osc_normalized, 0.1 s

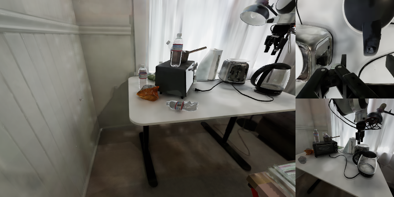R 600 -275 286, 11 -10 -99, -94 32 -14, 66. Camera -88 684 381, 87 -16 -46, -18 -98 0

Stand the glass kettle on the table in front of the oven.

[-0.012, -0.004, 0.003, 0.015, 0.014, 0.014, -0.51]
